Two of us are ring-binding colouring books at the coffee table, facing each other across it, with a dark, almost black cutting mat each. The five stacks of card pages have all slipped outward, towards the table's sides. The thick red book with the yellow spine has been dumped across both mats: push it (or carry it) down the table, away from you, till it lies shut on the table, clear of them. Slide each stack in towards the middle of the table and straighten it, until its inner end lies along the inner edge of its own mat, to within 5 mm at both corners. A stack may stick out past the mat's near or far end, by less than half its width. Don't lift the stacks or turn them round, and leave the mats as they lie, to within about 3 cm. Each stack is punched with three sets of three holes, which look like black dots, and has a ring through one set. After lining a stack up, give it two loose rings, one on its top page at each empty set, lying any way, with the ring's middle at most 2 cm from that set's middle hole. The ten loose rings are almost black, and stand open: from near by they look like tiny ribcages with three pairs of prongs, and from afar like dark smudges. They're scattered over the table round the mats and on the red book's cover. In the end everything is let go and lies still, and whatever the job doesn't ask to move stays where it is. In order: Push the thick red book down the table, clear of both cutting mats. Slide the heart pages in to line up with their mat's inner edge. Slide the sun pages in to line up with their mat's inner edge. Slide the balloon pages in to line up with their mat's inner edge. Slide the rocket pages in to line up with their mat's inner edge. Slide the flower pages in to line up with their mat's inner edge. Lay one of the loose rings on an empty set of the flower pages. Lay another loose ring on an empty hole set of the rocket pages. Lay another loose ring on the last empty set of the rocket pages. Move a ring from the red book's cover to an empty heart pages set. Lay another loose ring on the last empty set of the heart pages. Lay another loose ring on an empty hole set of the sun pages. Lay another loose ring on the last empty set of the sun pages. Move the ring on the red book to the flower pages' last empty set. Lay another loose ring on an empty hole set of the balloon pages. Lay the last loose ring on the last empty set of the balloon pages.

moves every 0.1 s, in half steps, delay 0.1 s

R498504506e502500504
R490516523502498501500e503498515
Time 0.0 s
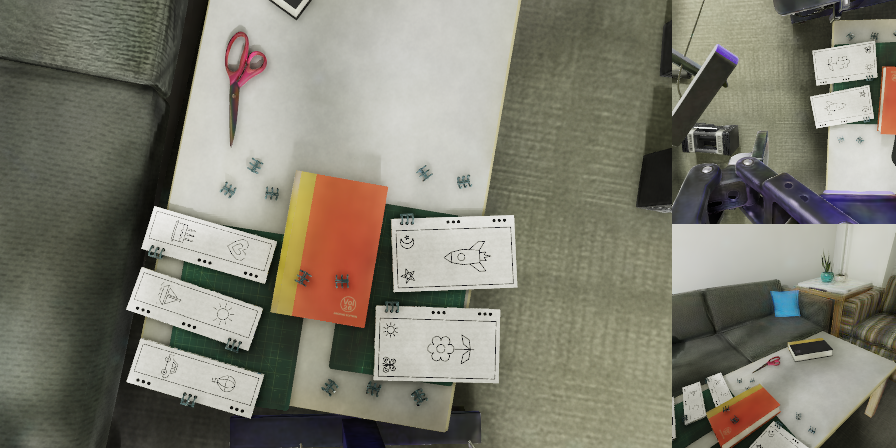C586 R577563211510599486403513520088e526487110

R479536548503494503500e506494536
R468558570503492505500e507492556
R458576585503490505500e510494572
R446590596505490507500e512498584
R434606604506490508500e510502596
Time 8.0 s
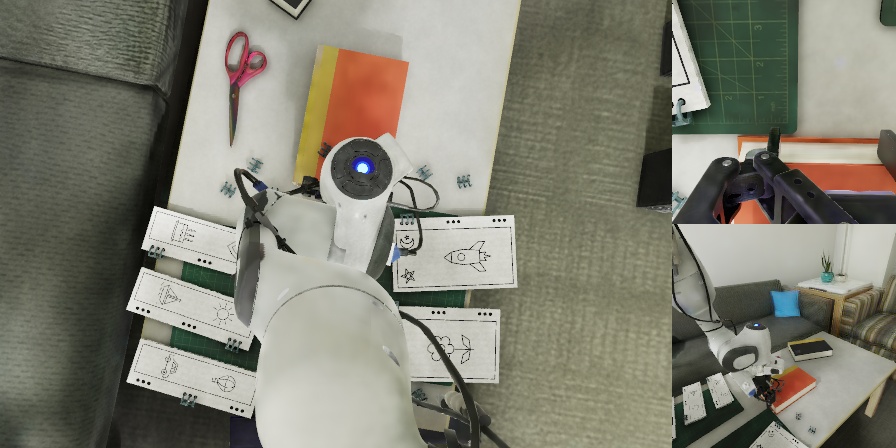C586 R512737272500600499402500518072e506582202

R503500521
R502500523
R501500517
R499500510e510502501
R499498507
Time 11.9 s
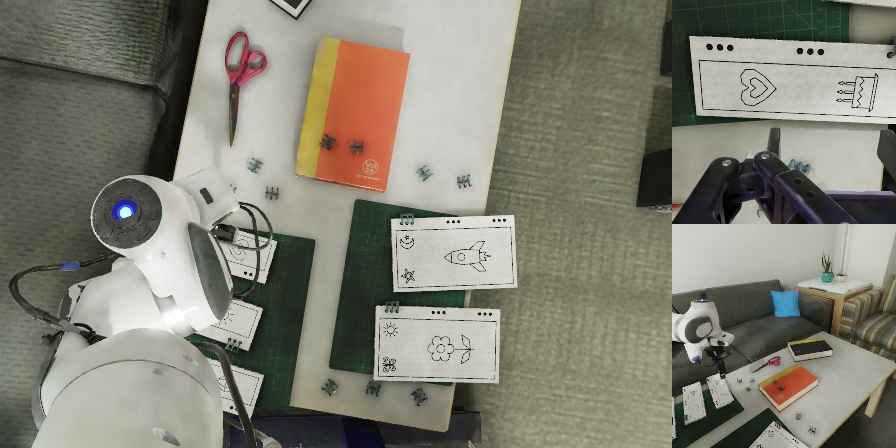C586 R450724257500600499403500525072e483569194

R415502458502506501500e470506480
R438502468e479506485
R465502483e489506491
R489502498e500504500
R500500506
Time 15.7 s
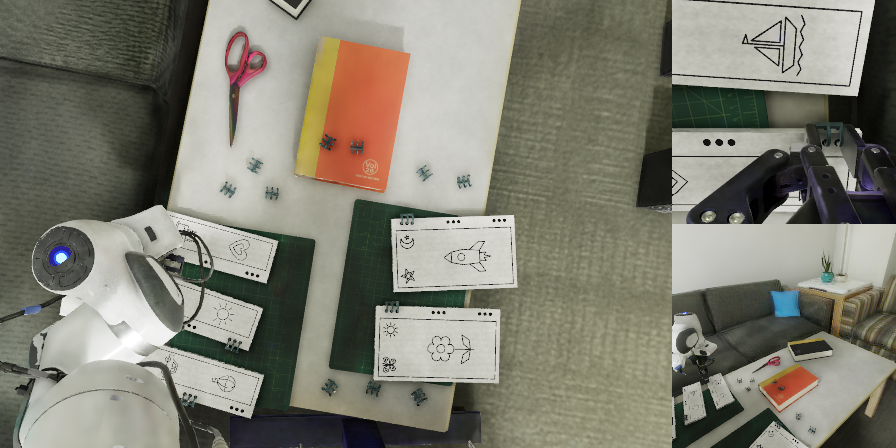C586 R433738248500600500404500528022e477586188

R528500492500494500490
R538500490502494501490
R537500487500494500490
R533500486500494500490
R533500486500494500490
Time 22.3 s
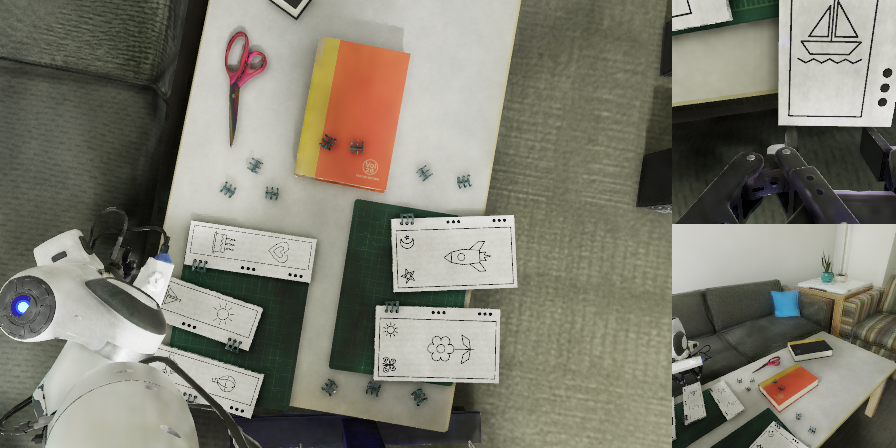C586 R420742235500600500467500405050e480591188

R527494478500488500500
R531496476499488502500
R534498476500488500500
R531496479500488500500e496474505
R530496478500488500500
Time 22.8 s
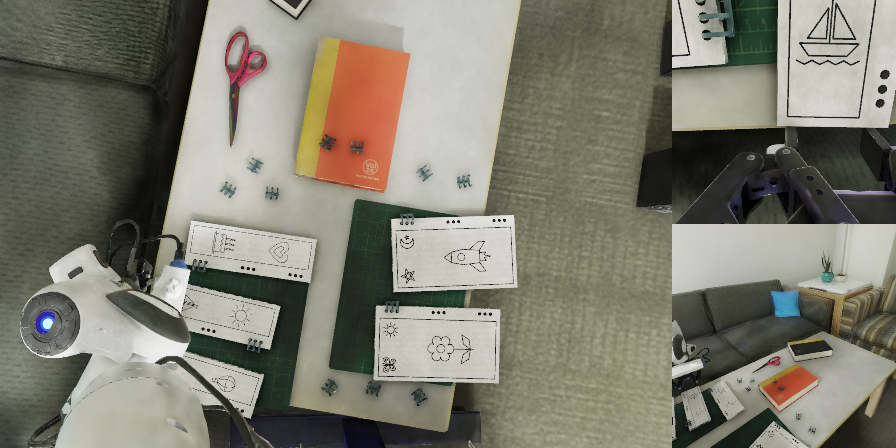C586 R428742230500600500478500402050e482585191

R517496486
R518496492
R521496494500498500500
R525496490
R514496493
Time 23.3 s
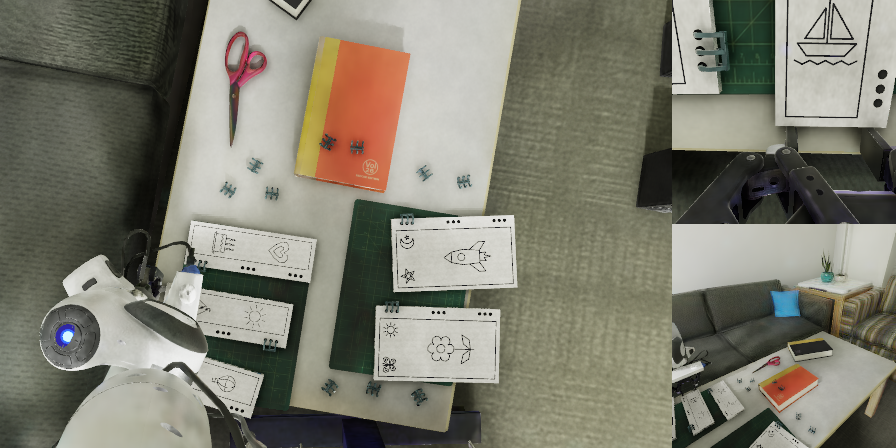C586 R433742227500600500483500401050e481582191

R510496498
R513496498
R517498496
R517496496
R515496497
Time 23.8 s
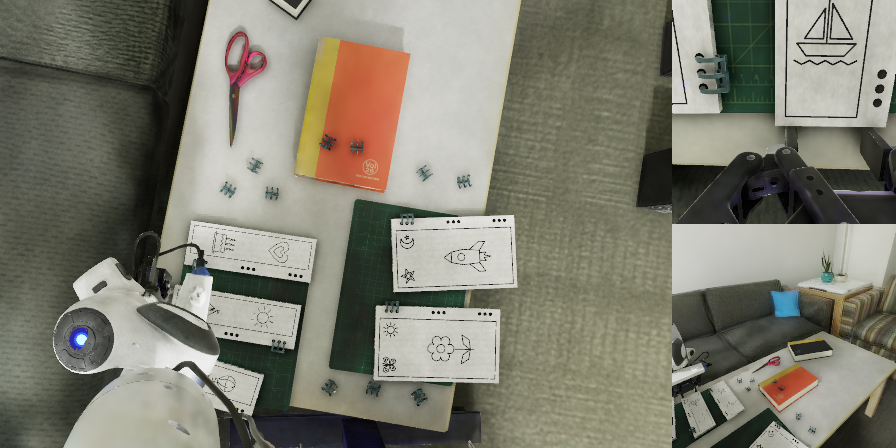C586 R436742226500600500483500401050e482580192

R510496498
R505496497
hold
hold
hold
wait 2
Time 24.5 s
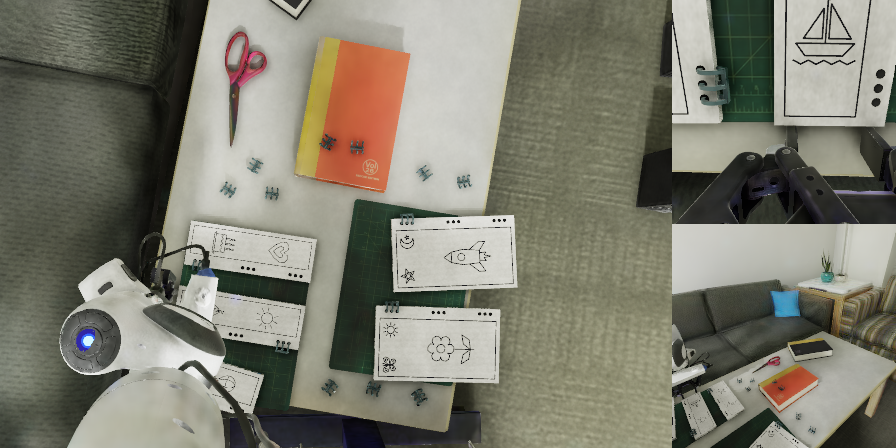C586 R438741226500600500483500401050e483580192

hold
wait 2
R493482502
R485464503
R489438501
R498428496
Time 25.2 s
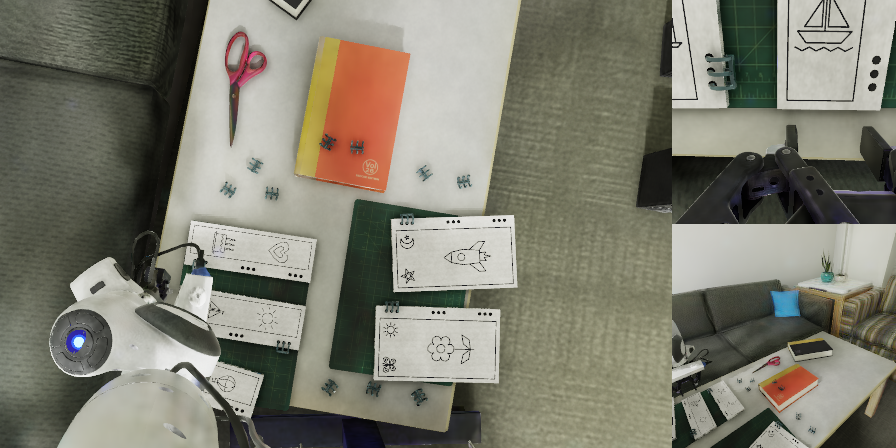C586 R436736227500600500483500401050e482575193

R504456495
R503488497
R500512497
R499506502
R498500506
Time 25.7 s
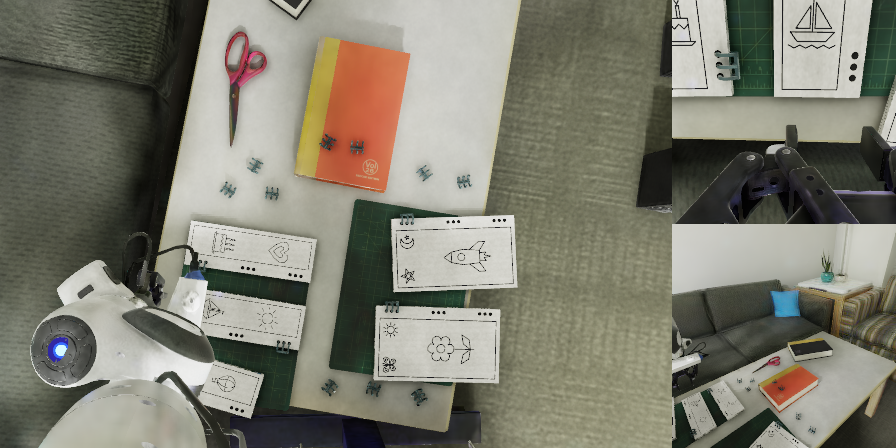C586 R436729226500600500483500401050e482567193

hold
hold
hold
R495502493e502504501
R487506478497500500500e503508503
R477510459494502498500e507512504
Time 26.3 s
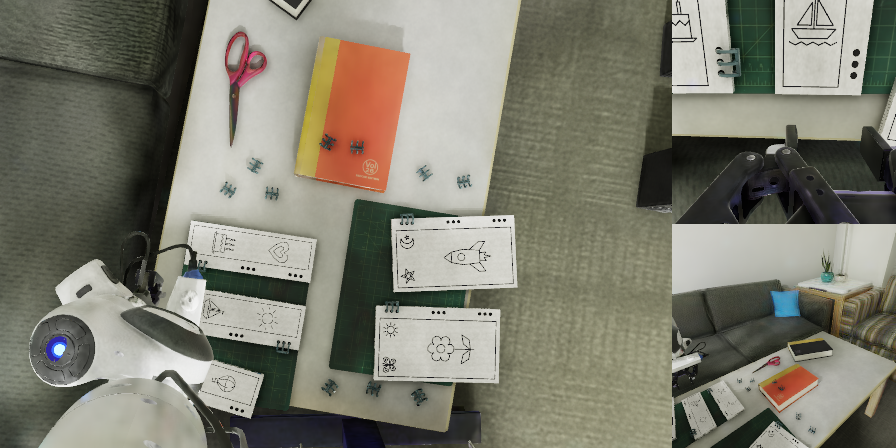C586 R435729225500600499483499401050e482568193

R469512447494504498500e509516505
R463510445496506499500e510520506
R462508446497508500500e513520506
R462506452498510499500e515522507
R460500463504510498500e515520507
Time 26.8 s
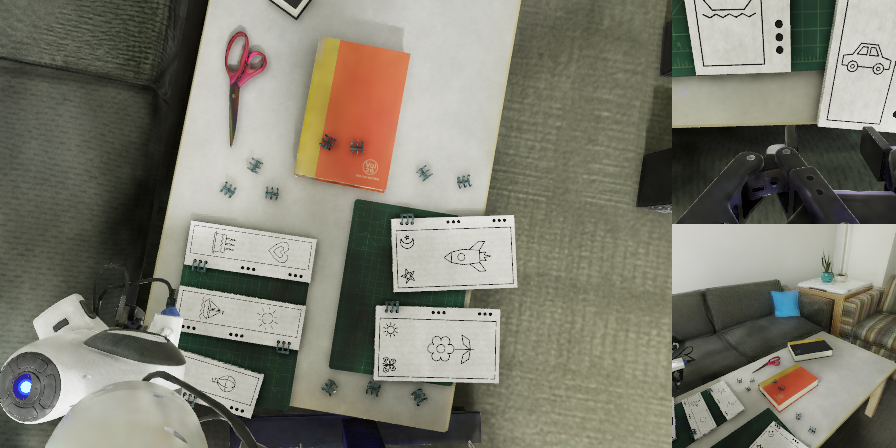C586 R427731211501600495478495402050e484571194

R463498473506510500500e513518506
R468496483506510502500e512516505
R475498489504508501500e510512503
R485498495504504501500e506508502
R494500498e502504501
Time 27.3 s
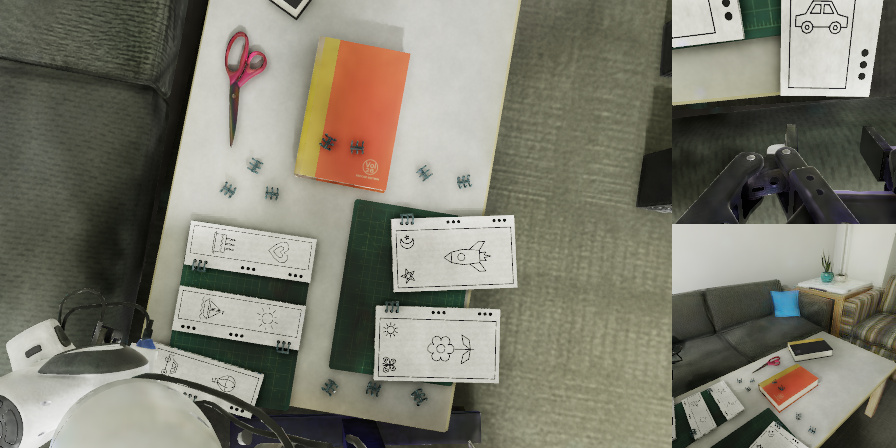C586 R418731206500600499471499404050e487575196

hold
hold
hold
hold
hold
hold
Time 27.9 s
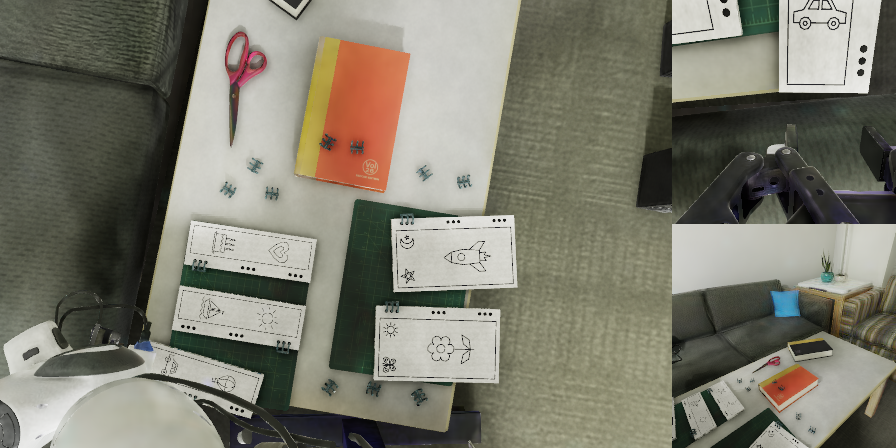C586 R418731205500600500470500404050e487577196

hold
R500524500
R499550502
R499558502
R497546503
R502520504
R507510501
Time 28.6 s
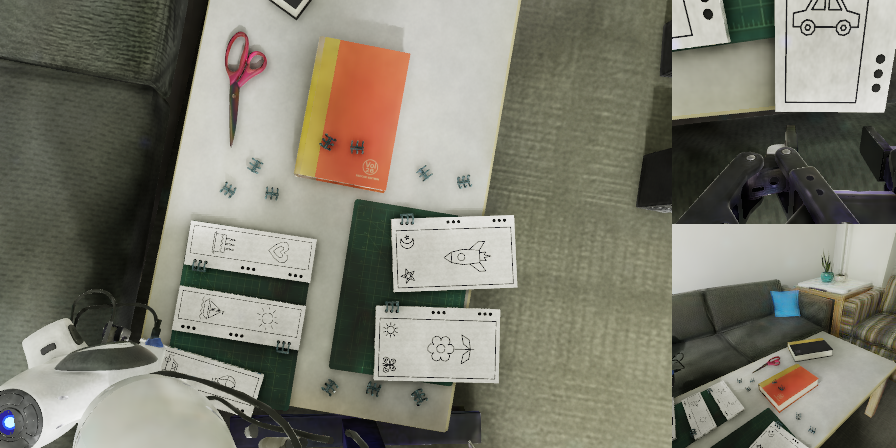C586 R418741205500600500470500405050e486585194

R514504496e488490495
R517500493e485484495
R520496489500494500500
R524494481500488497500
R530498478500488500500
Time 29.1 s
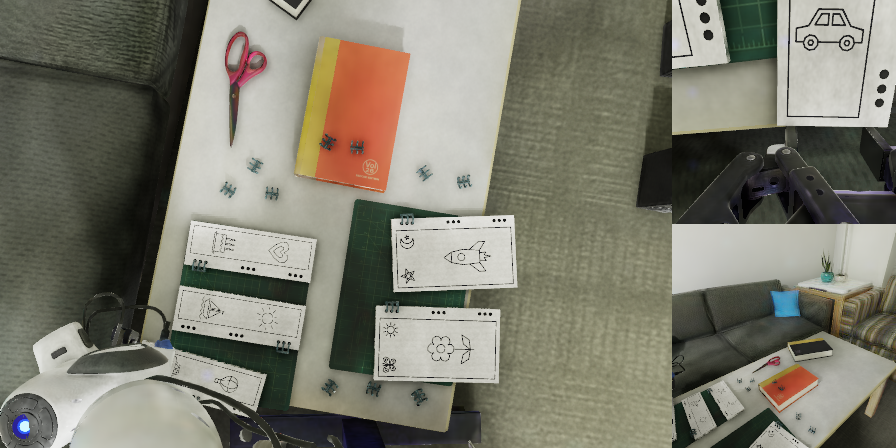C586 R422742203500600500474500404050e485583193

R528496479500488500500
R518496489500492500500
R514496493500494500500
R515498492500494500500
R520500489500494500500e487486494
